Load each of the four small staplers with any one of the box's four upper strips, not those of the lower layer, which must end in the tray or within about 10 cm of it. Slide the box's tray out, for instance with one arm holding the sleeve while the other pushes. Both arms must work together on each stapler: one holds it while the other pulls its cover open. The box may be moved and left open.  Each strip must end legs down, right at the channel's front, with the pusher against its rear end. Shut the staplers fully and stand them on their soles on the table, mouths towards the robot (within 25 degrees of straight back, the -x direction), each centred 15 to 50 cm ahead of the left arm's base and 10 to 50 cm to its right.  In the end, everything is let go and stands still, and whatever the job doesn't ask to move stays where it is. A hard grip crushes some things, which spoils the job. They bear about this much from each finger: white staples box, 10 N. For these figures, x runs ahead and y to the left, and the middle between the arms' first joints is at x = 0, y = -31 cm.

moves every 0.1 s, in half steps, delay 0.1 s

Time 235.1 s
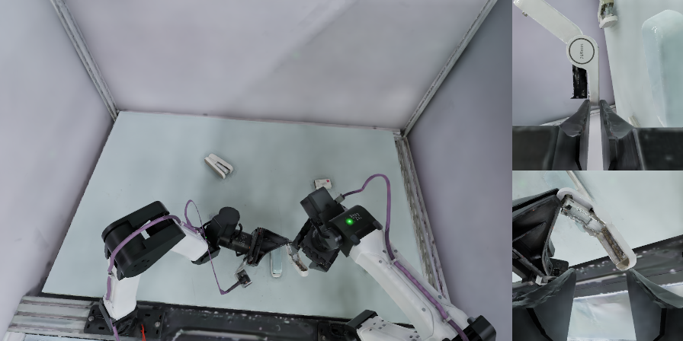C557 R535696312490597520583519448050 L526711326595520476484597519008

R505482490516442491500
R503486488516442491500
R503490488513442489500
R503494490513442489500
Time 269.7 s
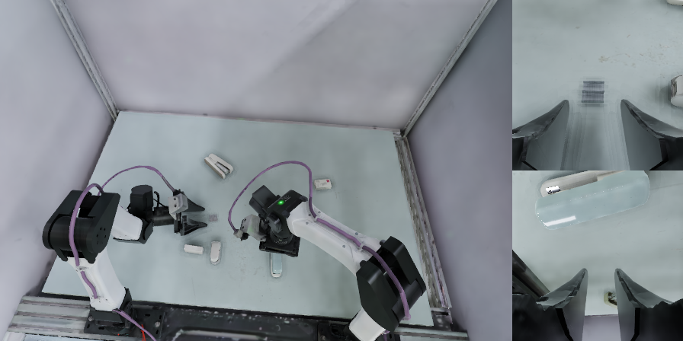C557 R530714324501600501521499598027 L465725354595521524524502403049

R551498511516562501500
R551498511514562501500
R551498511514560501500
R551500511514560501500
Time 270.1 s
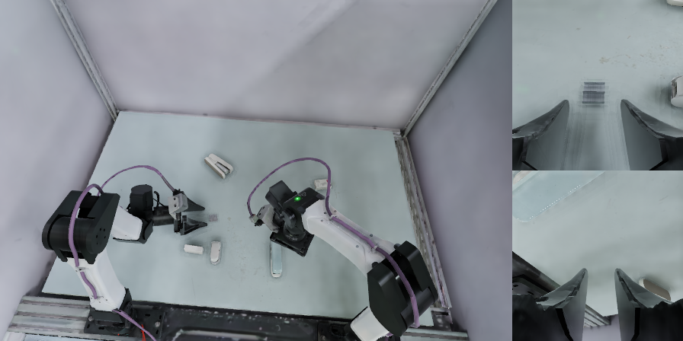C557 R538713325501600503548497587027 L465725355595521524524502403049

R551500511516560501500
R549500511516560499500
R549500509516560499500
R549500511514560499500
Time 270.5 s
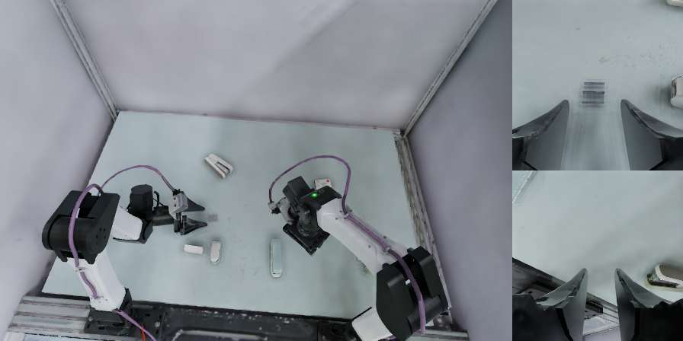C557 R545713325502600505571495570027 L465725355595521524524502403049

R551502511514560499500
R551502511514560499500
R551502509516560497500
R549502509516560497500
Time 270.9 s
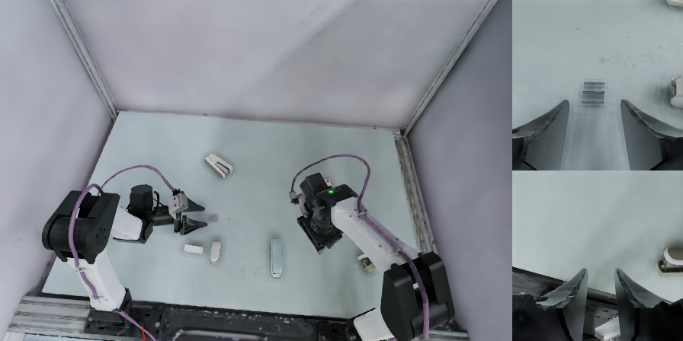C557 R553713326503600506588495547027 L465725355595521524524502403049

R549500511516560497500
R551502511516560497500
R551502511514560497500
R551504509514560495500
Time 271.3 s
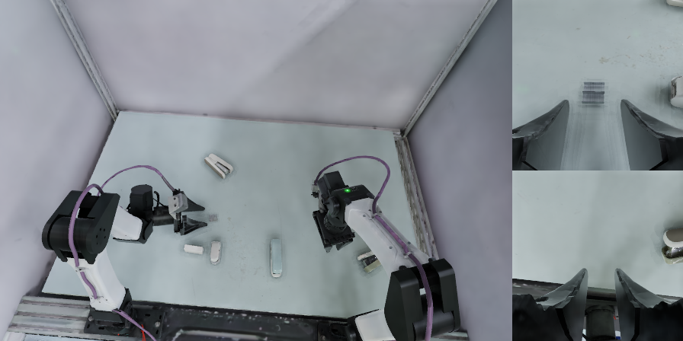C557 R559713326504600508598494520027 L465725355595521524524502403049

R551502511514560495500
R551504509514560495500
R553502509516560495500
R553502509516560493500
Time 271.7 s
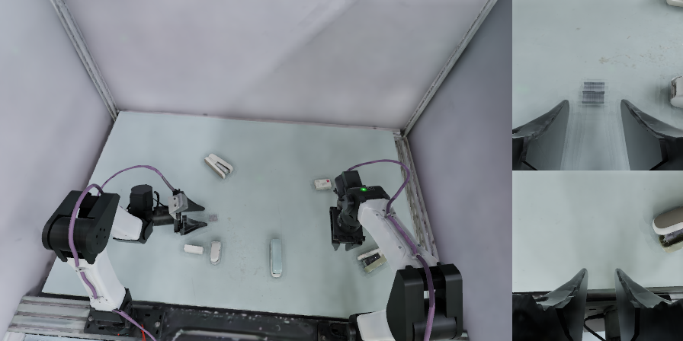C557 R566713326506599509599495491027 L465725355595521524524502403049

R553502509516558493500
R553502511514558493500
R555504511514560493500
R555504509514560493500
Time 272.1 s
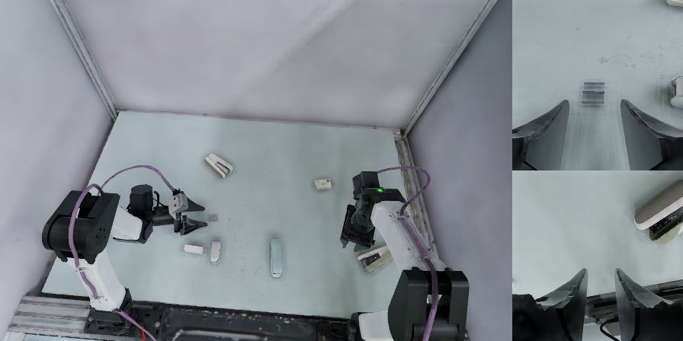C557 R573713327508599510593496464027 L465725355595521524524502403049

R555504509514560491500
R555504509514560491500
R557504509514560491500
R559504511516562491500
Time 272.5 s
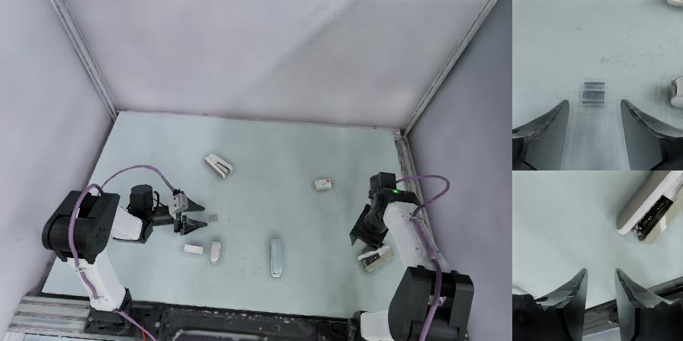C557 R579714327510599509579498439027 L465725355595521524524502403049

R561506509514562491500
R559508509513560489500
R544506508511544489500
R540508508509538489500
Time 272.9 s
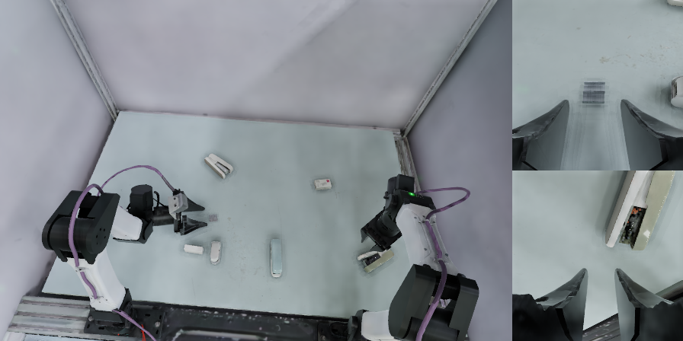C557 R587714328513599510559501419027 L465725355595521524524502403049

R536510506509532489500
R538512504507530490500
R534512504505524490500
R528516502503518490500
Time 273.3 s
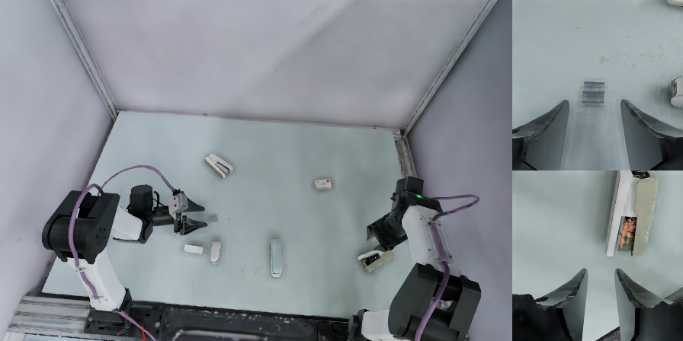C557 R590714329514598511546503411027 L465725355595521524524502403049

R522520501503514490500
R522526499501512490500
R522530497499512490500
R522524499499510490500
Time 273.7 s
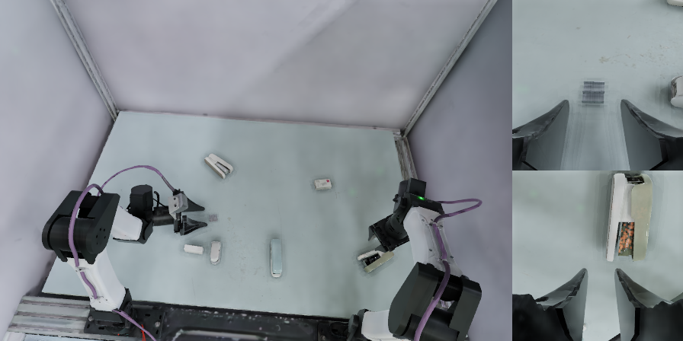C557 R591715329515598511542504409027 L465725355595521524524502403049

R520520499501508488500
R518514499501506488500
R516512499501504488500
R516508499501504490500
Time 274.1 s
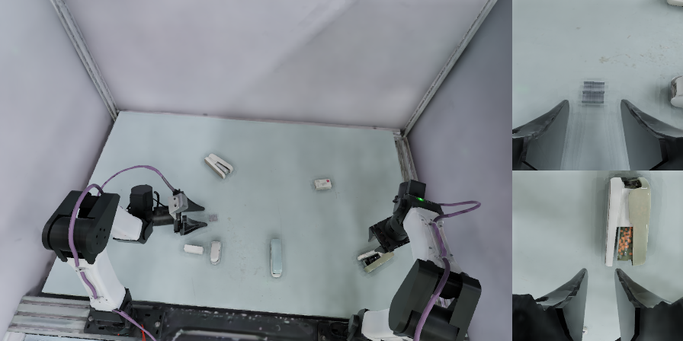C557 R592717328515598510540503408027 L465725355595521524524502403049

R516508499501504490500
R514508499501504490500
R510504499502502492500
R506500502
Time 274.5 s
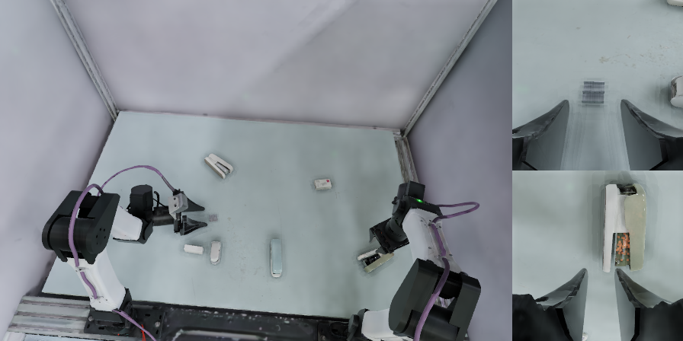C557 R593719328518598509539502408027 L465725355595521524524502403049

R502496504
R500496502
R498496500
R498496500
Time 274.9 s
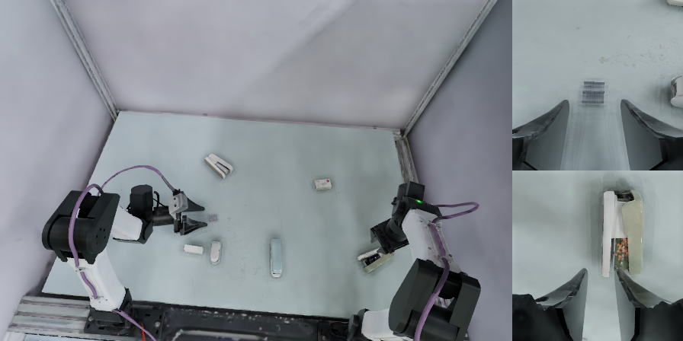C557 R594719328520597510538501408027 L465725355595521524524502403049

hold
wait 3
R496514496498502500500 L510506505
R492528496498502498500 L521512513502504500500
R489538491494502496500 L523514513
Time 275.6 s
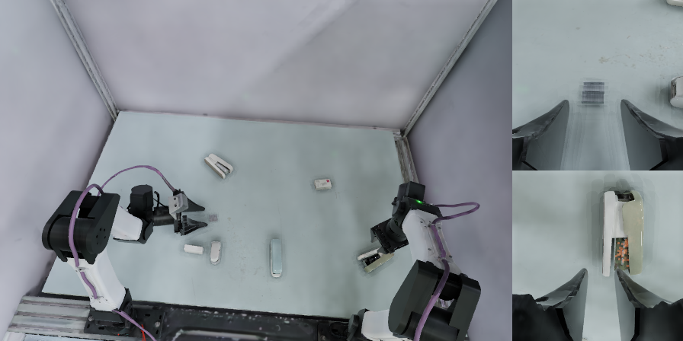C557 R594719328521597510538502408027 L466725354595521523524502403049

R487540491494502496500 L519518517
R490532497 L511514519502500500500
R494528500496500498500 L507510524
R498528502 L507512522504500500500
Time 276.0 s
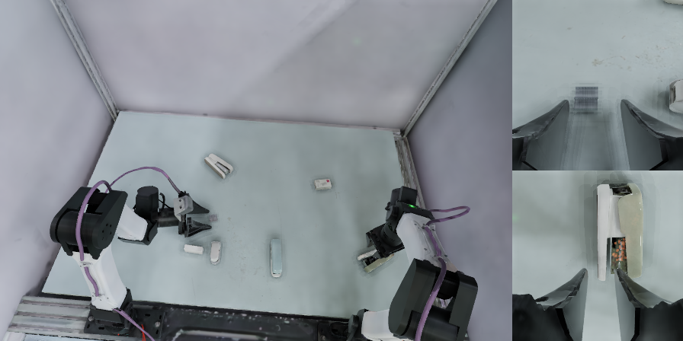C557 R592723326521597508538499407027 L469727354595522521521501402049

R500530504 L505514520
R500526502 L505512518
R500526502 L505510518502500498500
R502526502 L505510518
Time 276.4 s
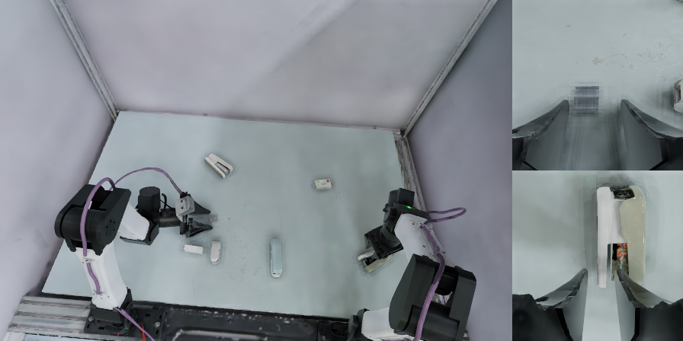C557 R592726326521597508538499407027 L469729354595522521521501402049

R502524500 L503508518
R500526496 L503506516
R500524494494502500500 L503506514
R502522496 L503506512
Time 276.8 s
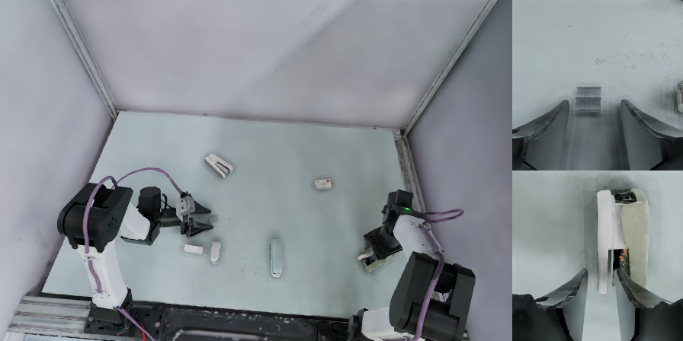C557 R592728326522597508538499407027 L470730354595521521521501402049

R502520496 L501506512
R502520496 L501506512
R500520496 L501506510
R500520496 L500506506
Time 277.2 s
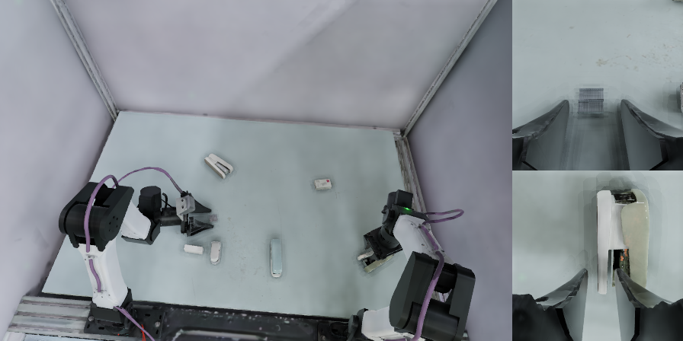C557 R592728326522597508538499407027 L470730355596521520521501402049

R502520496 L498506504
R502520496 L498506502
R502520496 L498506502
R500520496 L498506500
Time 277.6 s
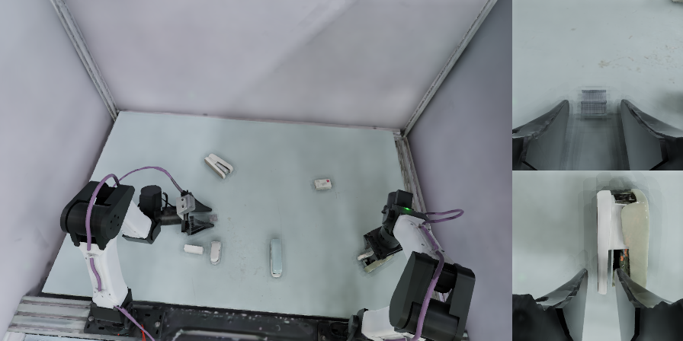C557 R592728326522597508538499407027 L470730356596520520520502402049

R500520496 L498506500
R502520496 L498506500
R502520496 L498506500
R500520496 L498506500
R500520496 L498504500
R500520496 L498504500
R500508494494502500500 L498504500498500502460
R498496492492502500500 L498504500498500502460
R498498494494502500500 L498504500498500502461
R498500496 L496504502500498502477
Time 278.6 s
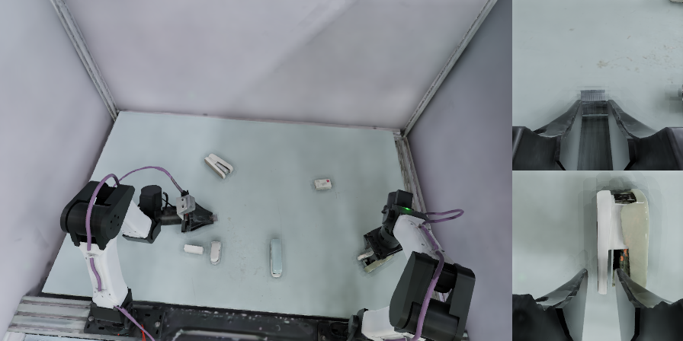C557 R592728326522597508537499407027 L470730356596520519519501402023

L496504500500498502477
L498504500498498502477
R500504500498498500500 L498504500
R500510504 L498504500
R500514502 L494500496
R500518500 L494496494494498502490
R498518498 L492490492494498502490
